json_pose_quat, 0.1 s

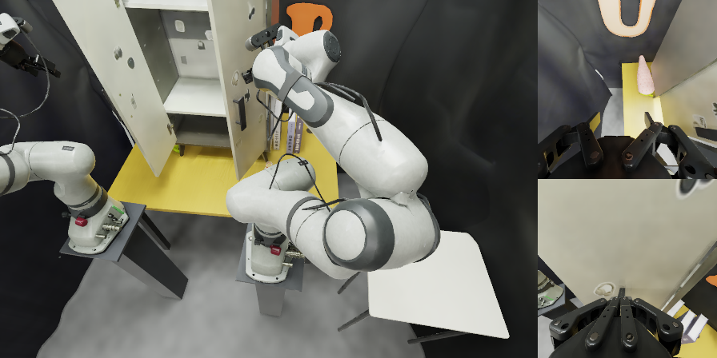R 374 -189 631, 47 71 -53, 83 -55 0, 0. L 347 541 585, 48 -2 -88, -1 -100 2, 88. Camera -384 -383 1105, 59 9 -80, 15 -99 0
{"right": {"position": [0.374, -0.189, 0.631], "rotation": [0.229, -0.770, -0.414, -0.428], "gripper": 0.000}, "left": {"position": [0.347, 0.541, 0.585], "rotation": [0.010, 0.969, 0.000, 0.247], "gripper": 0.088}}

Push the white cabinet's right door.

{"right": {"position": [0.382, -0.161, 0.632], "rotation": [0.214, -0.784, -0.386, -0.437]}}
